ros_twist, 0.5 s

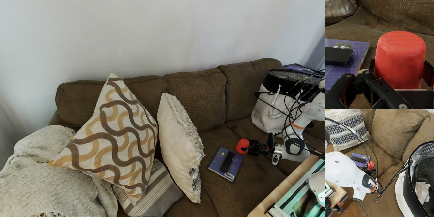R 412 -189 55, 82 48 -30, 50 -87 -2, 67. Camera 85 724 881, 68 -45 -58, -52 -85 6

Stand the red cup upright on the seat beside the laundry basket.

twist: {linear: {x: 0.015, y: 0.017, z: 0.118}, angular: {x: -0.21, y: 0.35, z: 0.00}}
gripper: {position: 0.027}
